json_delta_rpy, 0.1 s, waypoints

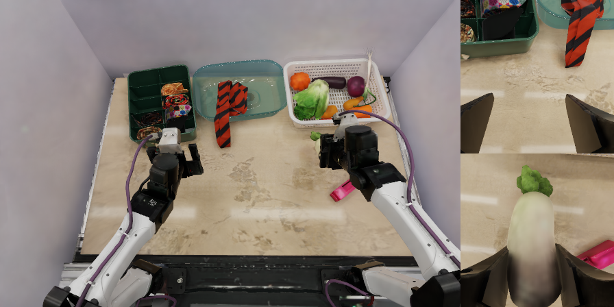R 365 -235 150, 69 7 -72, 10 -99 1, 50. L 352 214 160, 87 -4 -48, 2 -99 13, 86. Camera 46 52 921, 38 2 -92, 1 -100 -2

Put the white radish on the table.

{"right": {"position": {"x": -0.8, "y": 33.5, "z": 9.5}, "rotation": {"roll": 1.4, "pitch": -7.8, "yaw": -2.1}, "grip": 0.12}, "left": {"position": {"x": 0.1, "y": 0.0, "z": 0.3}}}
